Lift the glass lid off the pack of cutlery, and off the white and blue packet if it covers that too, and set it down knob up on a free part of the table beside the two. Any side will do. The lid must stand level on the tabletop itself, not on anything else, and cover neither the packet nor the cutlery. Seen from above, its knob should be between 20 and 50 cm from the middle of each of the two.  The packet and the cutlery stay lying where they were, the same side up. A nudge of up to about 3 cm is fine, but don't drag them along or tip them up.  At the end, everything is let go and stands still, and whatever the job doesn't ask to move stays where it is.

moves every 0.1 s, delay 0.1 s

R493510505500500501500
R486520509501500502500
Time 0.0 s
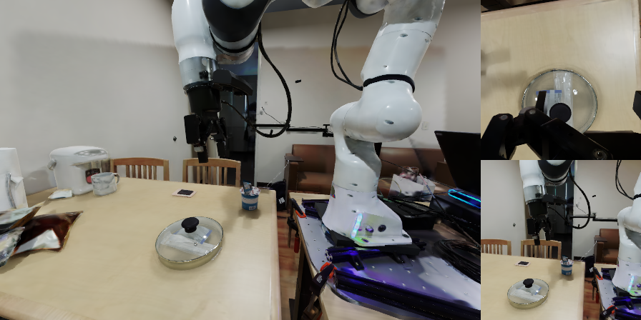C513 R482521345514599493465498406088e584412358

R478531514501500503500
R474538519502500503500
R472542521503499503500
R479532517502499502500
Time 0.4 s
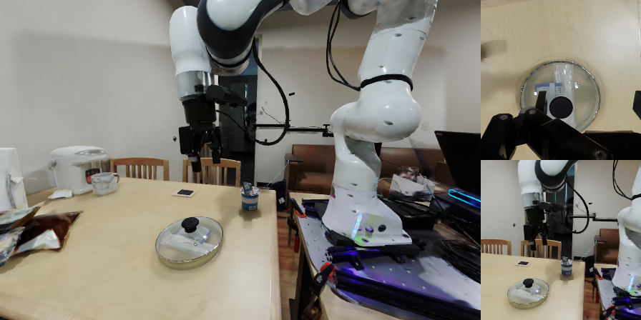C513 R476530348511599494464498407088e577412359

R479531516502498503500
R477531517502498504500
R474535519502498504500
R480528516502498503500
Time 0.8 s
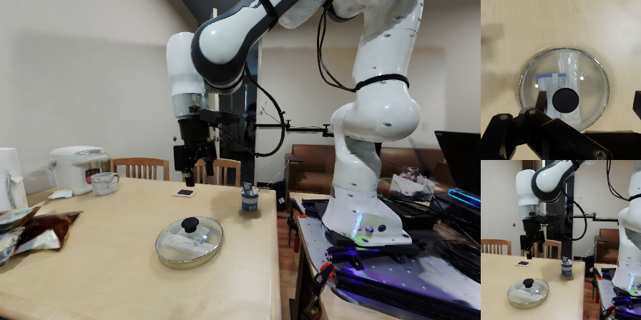C513 R471540352508600495464499407088e568414360

R480532516502498503500
R478534515502498503500
R475538516502499504500
R479530514502499503500
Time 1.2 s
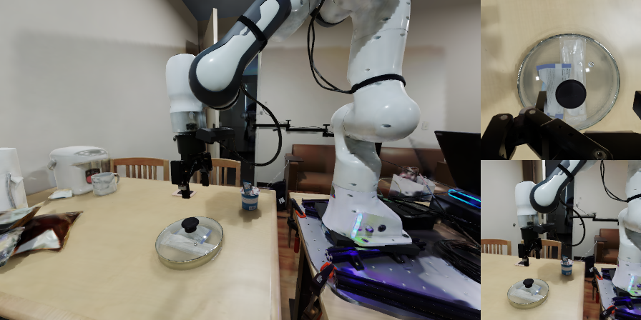C513 R466550355506600497464499407088e560416362

R481532513502499503500
R483530511502499503500
R484529510502500503500
R486526509502500503500
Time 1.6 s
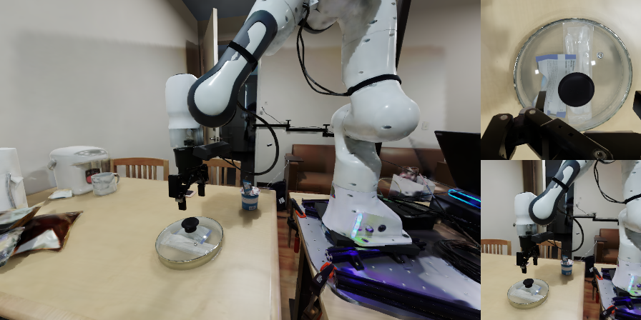C513 R463559358504600497466499406088e552419363

R487522508502501502500
R490514507
R491511506
R492509505502501502500
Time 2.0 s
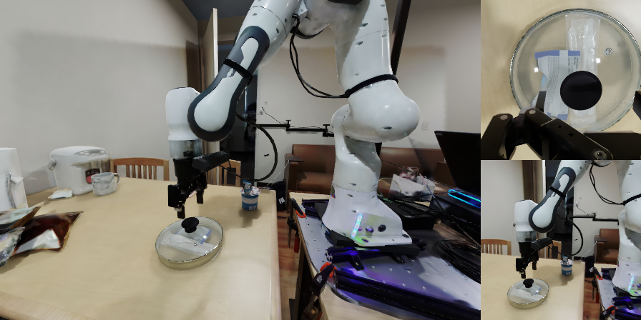C513 R461565359503600498466499406088e547421364

R493509504502501502500
R494510504502501502500
R494511504502501502500
R494511504502501502500
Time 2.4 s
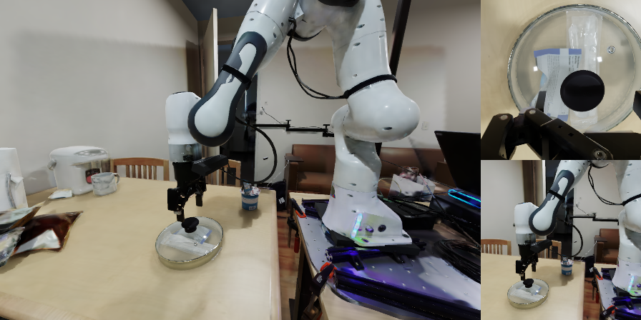C513 R460568359502600498466499406088e545422365

R495509504502501502500
R495505504
R495502503
R495500503
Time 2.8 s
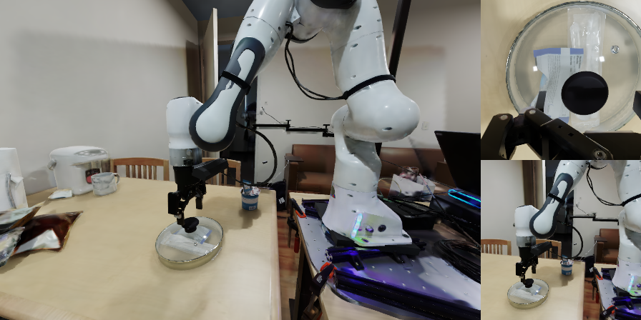C513 R460570359502600498466499406088e543423365

R495500503
R496500503
R497500502
R498500501
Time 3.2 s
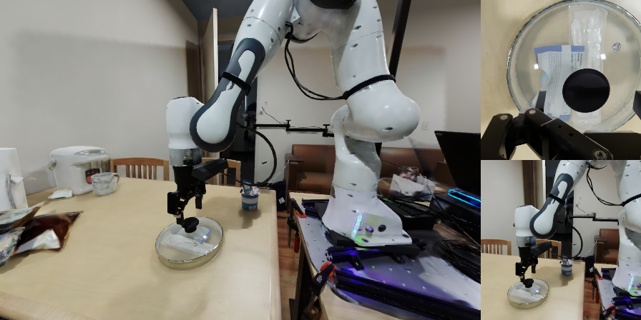C513 R459570360501600500466500406088e543423365

hold
hold
hold
hold
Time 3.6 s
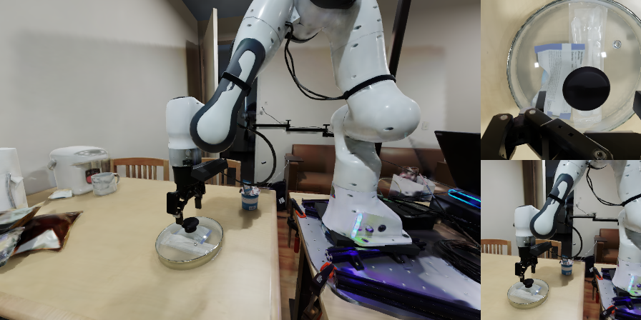C513 R459570360500600500465500406088e542424365

R499509500
R499518500
R498523499
R498526499
R498519499
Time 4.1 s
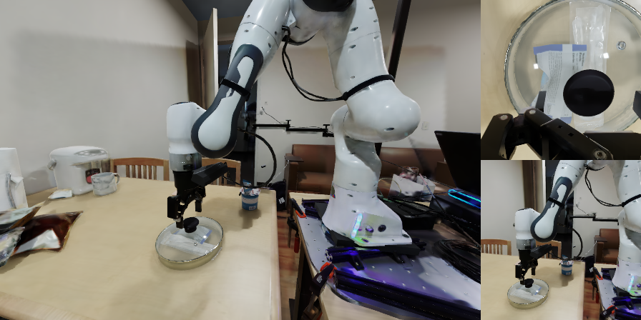C513 R459575360500600500466500406088e540426365

R498512500
R498505500500500500460
R498500500500500500460
R499499500500500500460
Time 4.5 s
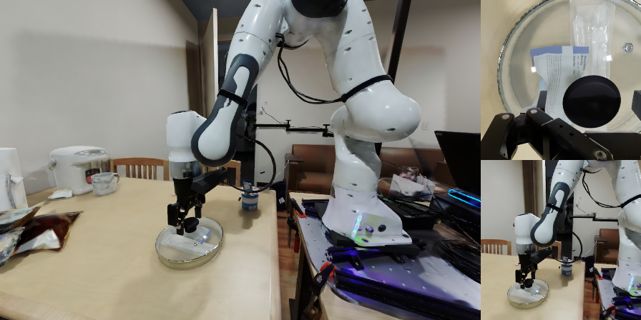C513 R459579360500600500466500406076e537428365

R500499500500501500460
R501500500500501500460
R501500500500500500460
R501500500500500500460
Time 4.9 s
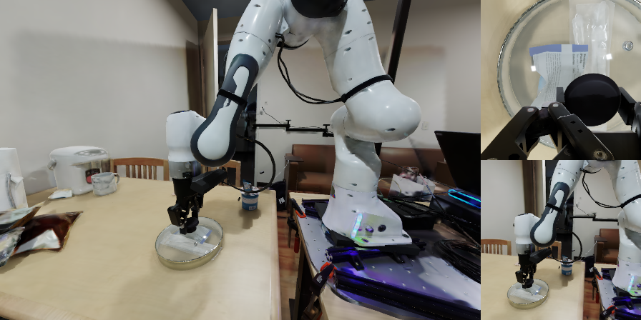C513 R458579360500600500465500406055e537428365

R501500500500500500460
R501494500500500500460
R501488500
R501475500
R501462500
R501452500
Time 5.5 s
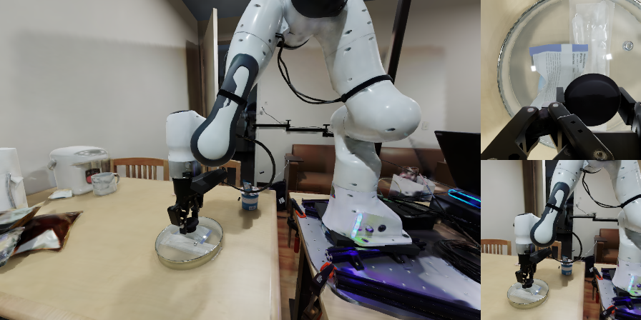C513 R458577360500600500465500406055e538427365

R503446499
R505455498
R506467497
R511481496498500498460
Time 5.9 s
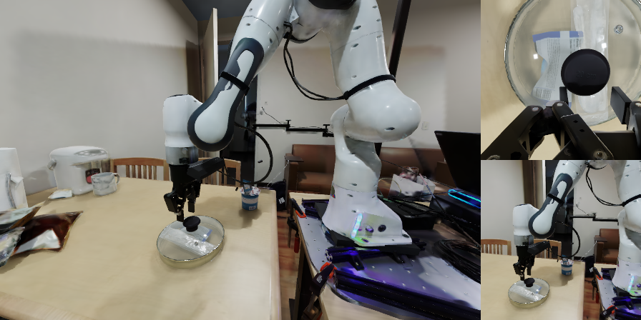C513 R455566361498600502465501406040e543423364

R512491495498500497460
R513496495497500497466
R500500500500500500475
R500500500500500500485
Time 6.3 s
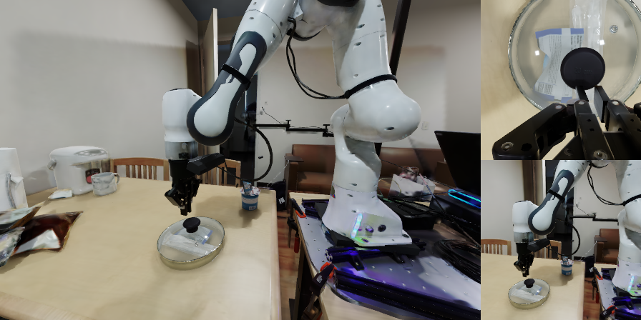C513 R456565361499600502465501406005e545422364

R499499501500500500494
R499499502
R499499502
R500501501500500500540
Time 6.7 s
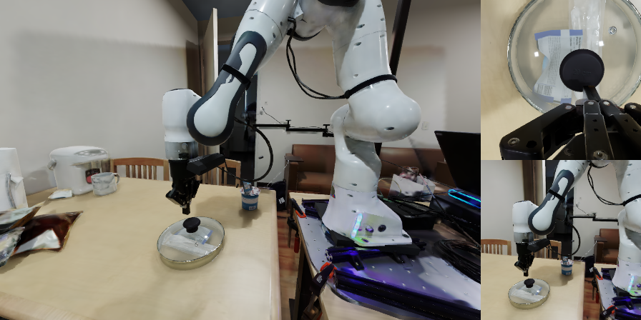C513 R456565361499600502465501406000e545422364

R501502501500500500540
R503505501500500500540
R505507501500500500540
R506508501500500501540
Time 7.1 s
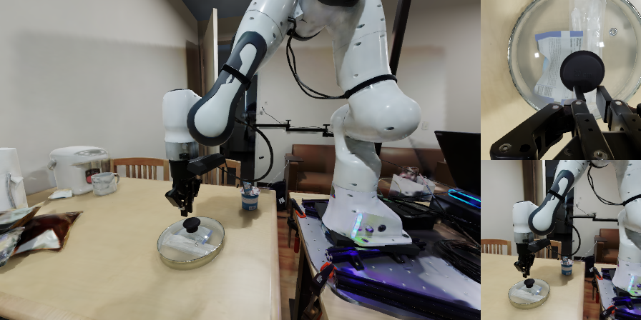C513 R457566361499600502465501406028e545422364

R505509500500500501540
R503509500500500502540
R502509500500500502540
R501508500500500502533
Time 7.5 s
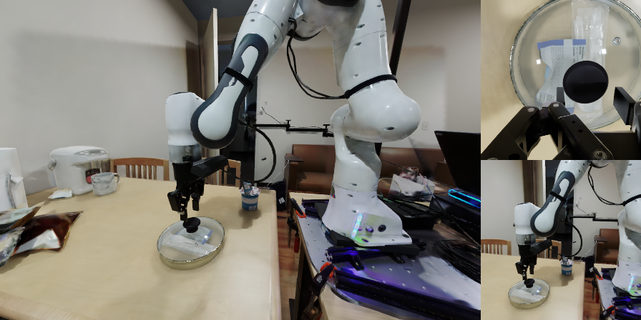C513 R460568360500600501465501406064e545422364

R500508501501500502524
R498515501500500502515
R496523501500500501507
R495529501
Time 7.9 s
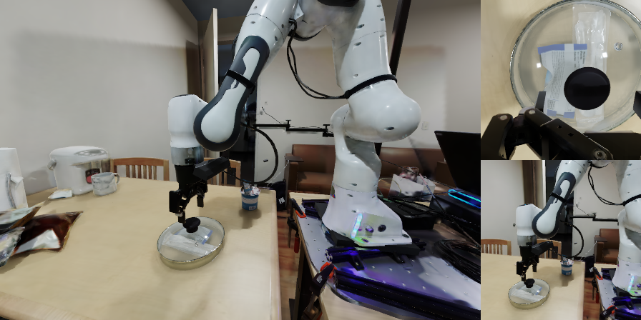C513 R461570360500600501465501406088e544423364

R493531501499500501500
R492525502
R491517503
R490510504500500502460
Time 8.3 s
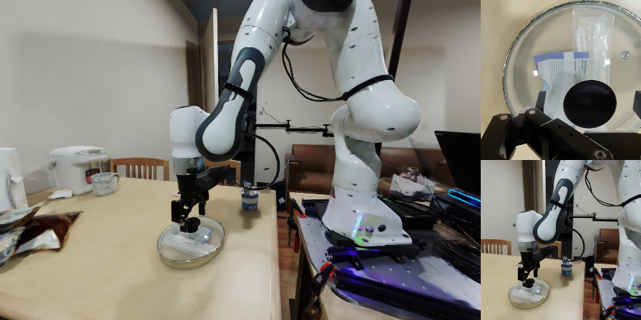C513 R462577359502600500465500406088e540425365

R489506504501500502460
R490504504501500502460
R490504504501500502460
R491505504501500502460
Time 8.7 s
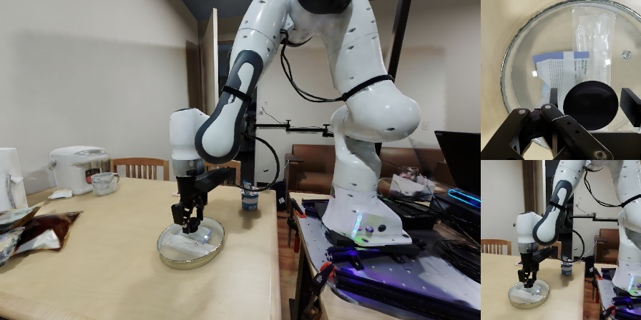C513 R461577360501600500464500407057e539426365

R492505503501499501460
R494505502501500501460
R496505502500500500460
R499499501500500500460
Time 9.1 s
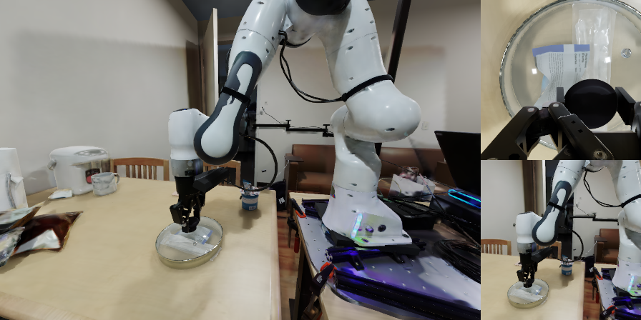C513 R460577360500600500465500406055e538427365

R500493500
R501480500
R501467500
R501457500
R503448500
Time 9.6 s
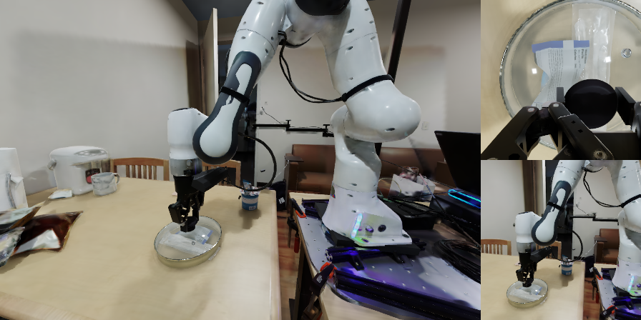C513 R458576361499600501465500406055e539426365

R506453499
R508463497
R510473495
R511480495
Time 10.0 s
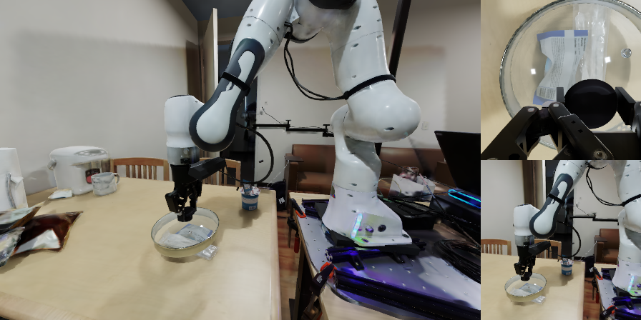C513 R457568362499600502465501407055e543423365

R512482495
R511482495
R509482496
R505484498
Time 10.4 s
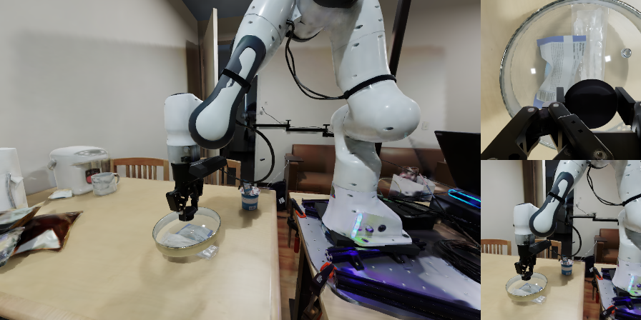C513 R459567361501600501464501407055e545422364

R503488499
R501494500
hold
R499502500
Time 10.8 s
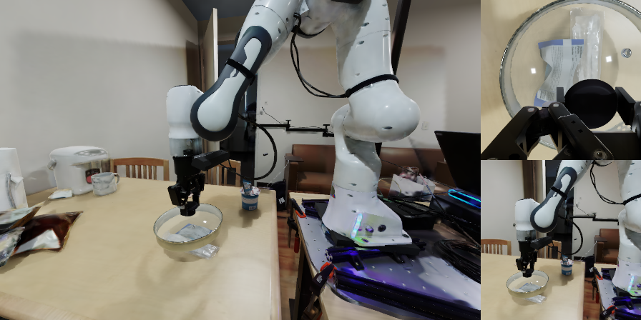C513 R460563360500600500465500406055e548421364

R498504500
R497503500
R496503500
R496503500
R496503500
R496503500
R496503500
R496502500
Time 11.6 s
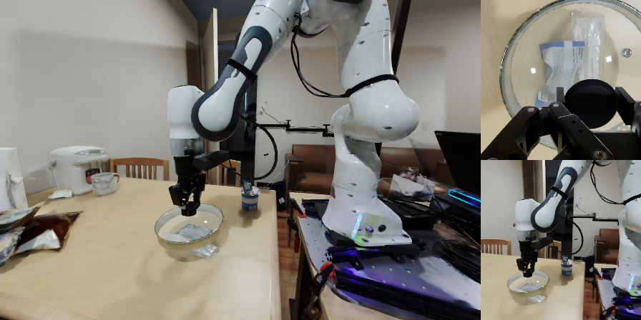C513 R461564361500600500465500406055e548421364

R496501500
R497500500
R498500500
hold
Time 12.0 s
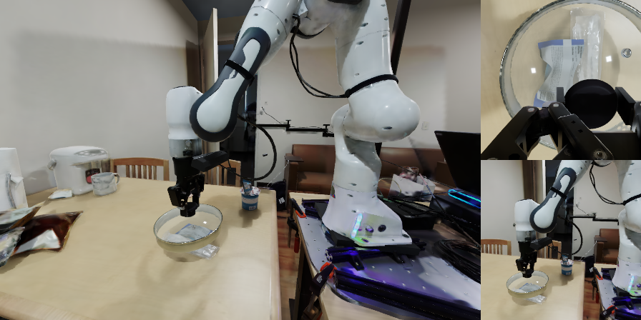C513 R460564360500600500465500406055e547421364

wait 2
R490500507
R480500514
R468500522
R462501527
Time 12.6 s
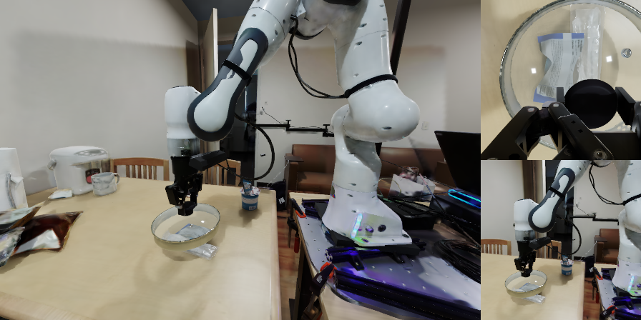C513 R455563363499600500465499406055e545422365

R460503529
R460504528
R460504528501500497490
R459503527501499497490
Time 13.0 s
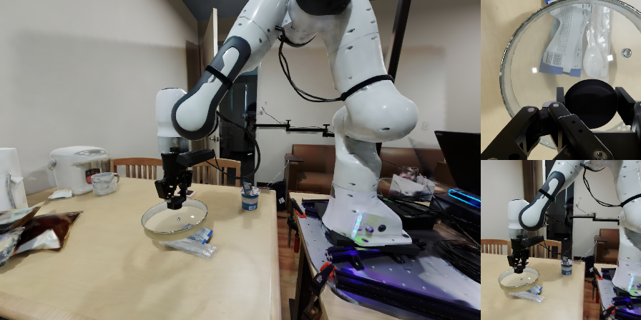C513 R443563371497600500464499407055e539427368

R459503528501499497490
R458502528501499497490
R458503529501499497490
R458503529501499497490
